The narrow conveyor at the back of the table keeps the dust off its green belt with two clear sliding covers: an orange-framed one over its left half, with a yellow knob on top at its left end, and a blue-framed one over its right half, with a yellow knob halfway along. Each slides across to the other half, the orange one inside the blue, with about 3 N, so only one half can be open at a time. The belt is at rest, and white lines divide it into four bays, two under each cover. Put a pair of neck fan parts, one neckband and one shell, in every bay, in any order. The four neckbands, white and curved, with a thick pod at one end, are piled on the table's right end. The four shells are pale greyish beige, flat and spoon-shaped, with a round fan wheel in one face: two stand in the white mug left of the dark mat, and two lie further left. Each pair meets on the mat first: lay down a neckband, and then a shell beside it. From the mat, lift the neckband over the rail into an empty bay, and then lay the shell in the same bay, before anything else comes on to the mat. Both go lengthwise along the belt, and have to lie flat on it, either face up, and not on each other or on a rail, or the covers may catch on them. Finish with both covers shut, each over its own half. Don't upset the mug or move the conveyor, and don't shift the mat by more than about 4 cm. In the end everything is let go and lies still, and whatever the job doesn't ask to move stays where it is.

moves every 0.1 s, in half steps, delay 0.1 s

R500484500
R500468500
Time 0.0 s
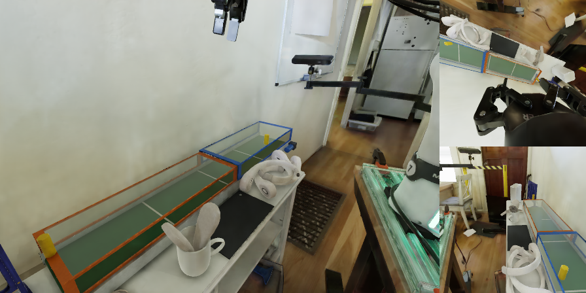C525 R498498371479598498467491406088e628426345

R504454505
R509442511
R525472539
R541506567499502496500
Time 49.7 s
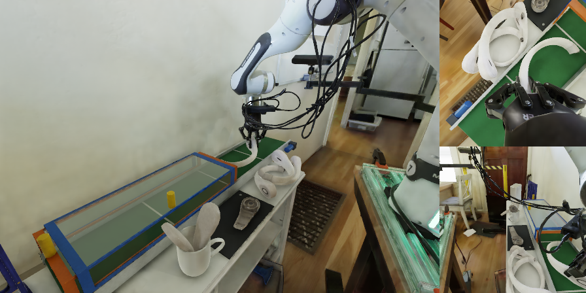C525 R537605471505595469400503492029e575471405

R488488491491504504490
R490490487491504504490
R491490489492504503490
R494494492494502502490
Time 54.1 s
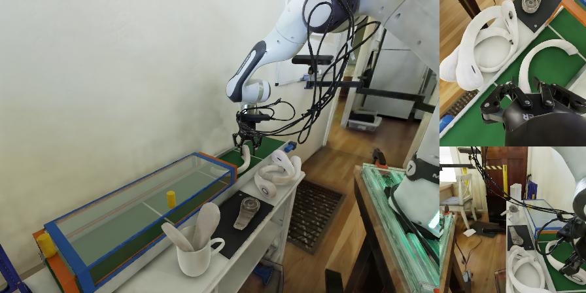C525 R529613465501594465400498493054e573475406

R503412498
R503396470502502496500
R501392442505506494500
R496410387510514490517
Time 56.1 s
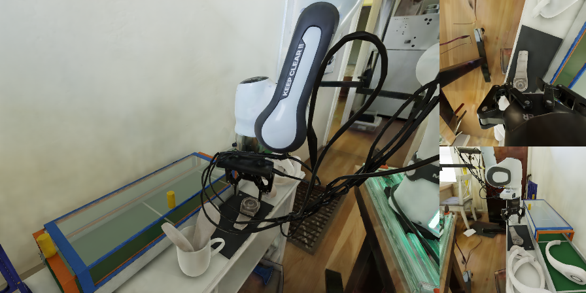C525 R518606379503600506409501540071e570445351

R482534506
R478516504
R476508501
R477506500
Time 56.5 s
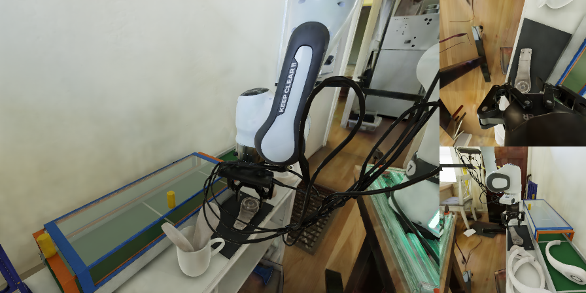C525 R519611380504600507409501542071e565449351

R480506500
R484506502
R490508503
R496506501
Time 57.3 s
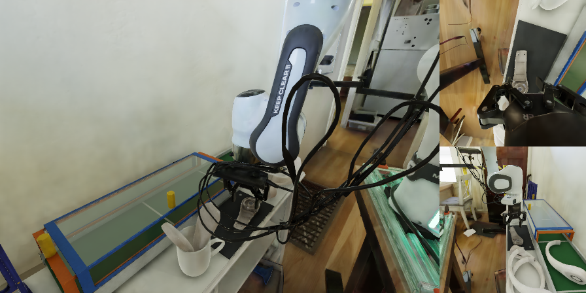C525 R516613380503600506410500544071e563450353

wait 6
R498524504497496500500
R495552506496492501500
R494572509496492501500
R495588516498492501500
R495584516501494502500
R493576513
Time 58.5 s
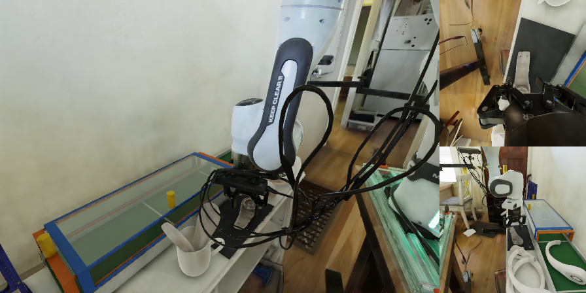C525 R517620380504600504409502542071e560455356

R493554508
R496532505
R496518505
R499508506
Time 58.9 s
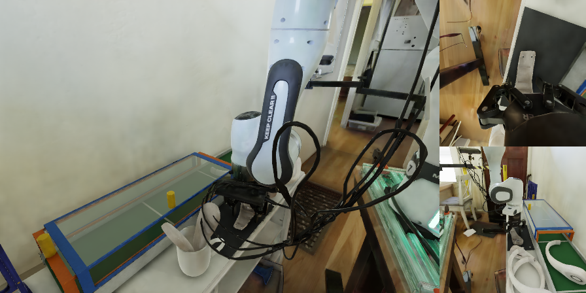C525 R517627380504600505409502542071e555461358

R498506507
R499506506
R499506506500496503460
R501506504500496503460
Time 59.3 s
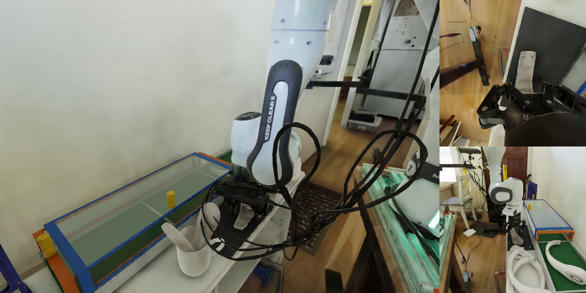C525 R517627380504600505409502542069e555461358

R502506506500496503460
R502506506500496503460
R502506506500496503460
R502506506500496503460
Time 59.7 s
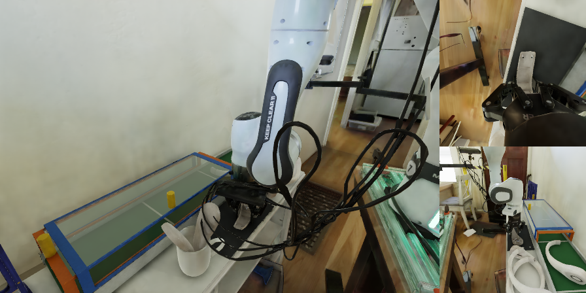C525 R517627380504600504409502541044e555461358

R508492504500496503460
R514476502500496503460
R512432503
R512388503
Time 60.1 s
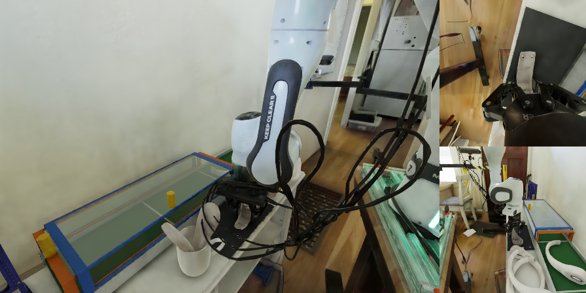C525 R517627380504600504409502541044e556460358

R507338525
R506304538500500500490
R494308575
R488326603497502500490
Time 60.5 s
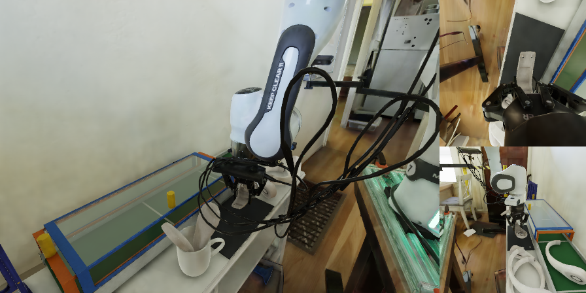C525 R515608387502600506409500541044e566449356

R490376639497506500490
R492418667
R487460684499504496490
R480488694501502494490
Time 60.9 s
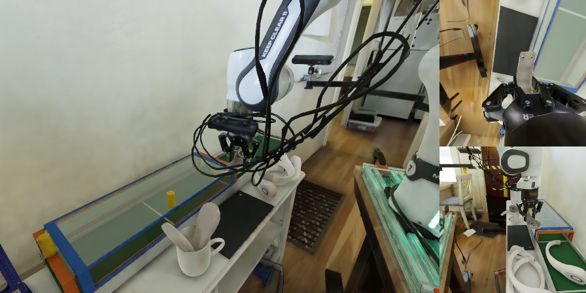C525 R512588407500600505411498545044e577440359

R471510696501502494490
R464526696501502494490
R459554690501502494490
R454574684499502496490
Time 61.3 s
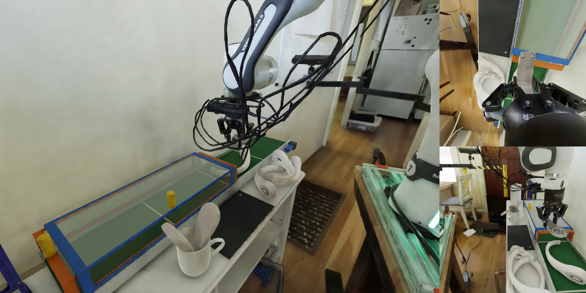C525 R511586441502600506412498548044e572448371

R452602648
R452620618
R462616569
R471602535
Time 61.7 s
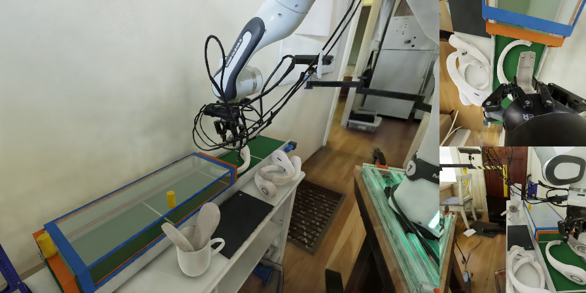C525 R508597459503600507413499549044e564460381

R477566513
R479532506
R479510506
R482500506
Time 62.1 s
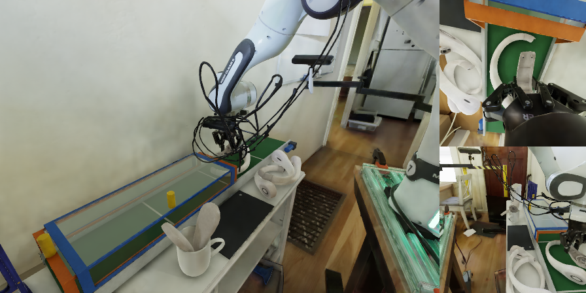C525 R506608462505600506413502549044e560469385

R486498505
R490502503
R494504502
R497504500
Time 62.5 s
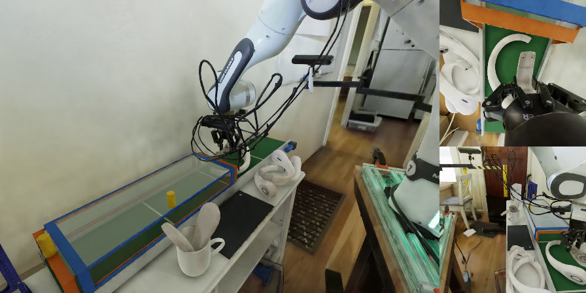C525 R505607462504600506412500548044e559470385

R498504501
hold
hold
hold
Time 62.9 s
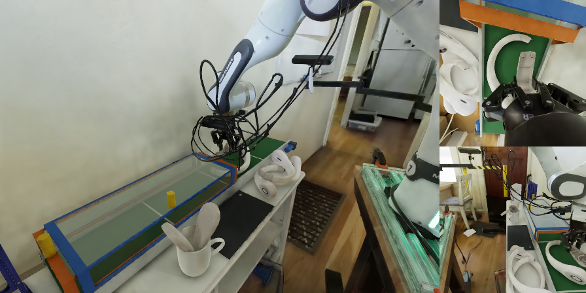C525 R504608462503600506412500548044e559470386

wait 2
R497516500505502494490
R493534500509502486490
R490548503511502484490
R486554508511502484490
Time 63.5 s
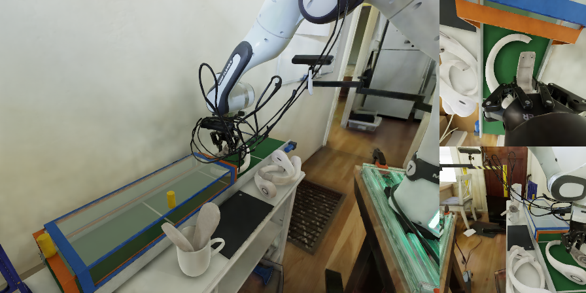C525 R503611462505600506412501548044e558473386

R491550512510502487490
R497542515508502491490
R504524515508502491490
R507508512508504494490
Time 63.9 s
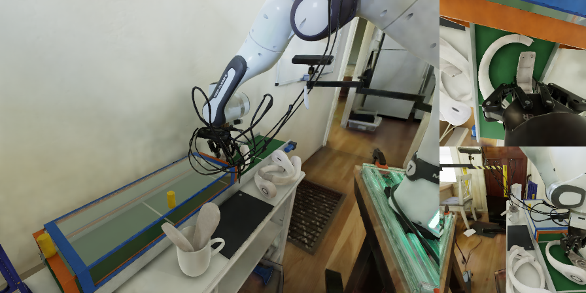C525 R502618462508599507412503547044e555479386

R507498510508504494490
R508492507506504495490
R508492507506502495490
R508492504506502495490
R508492504506502495517
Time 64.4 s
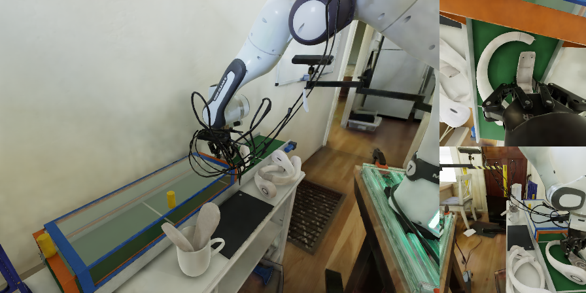C525 R502620462508599508412504547044e554481386

R508492504506502495517
R508492504506502495517
R508492504506502495510
R507492502506502495500
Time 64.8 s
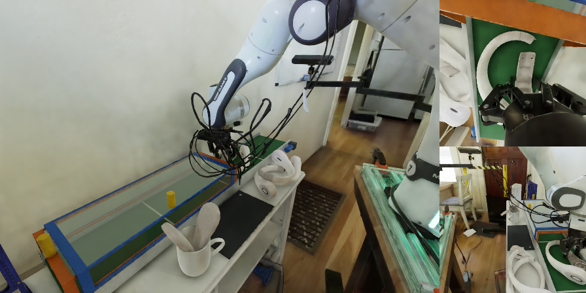C525 R503619463509599509412504547061e554480385

R504494499
R503496498
R505500496
R506500498
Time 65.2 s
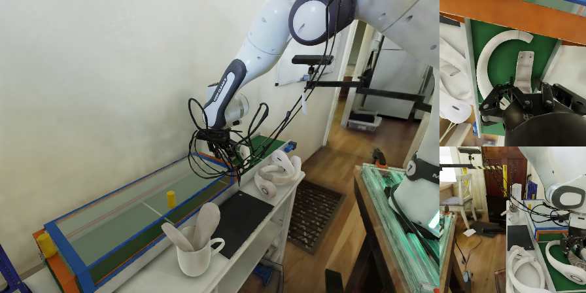C525 R502618463511599511412504548061e553480385

R507500500
R503500500
hold
hold
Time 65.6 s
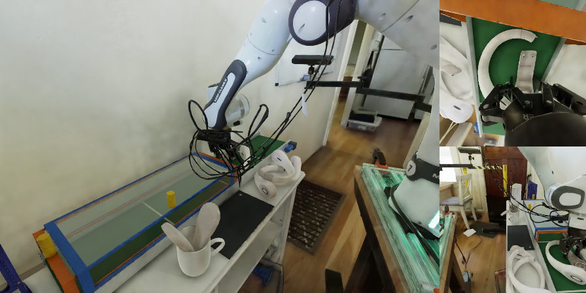C525 R503619463511599511413505548061e553480384

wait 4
R502484496
R507470490
R511450489
R516434488
R550432490495488504500
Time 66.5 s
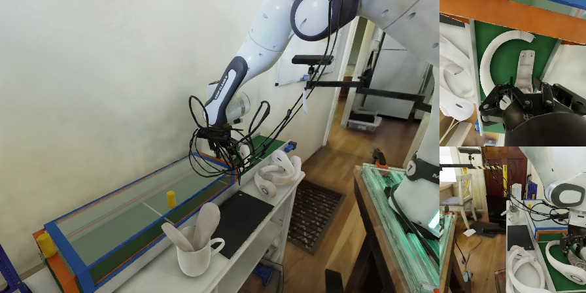C525 R503615463510599511413504548061e555477384

R583436490491478504500
R625444485488462507483
R651450483484450512483
R661454477482440516487
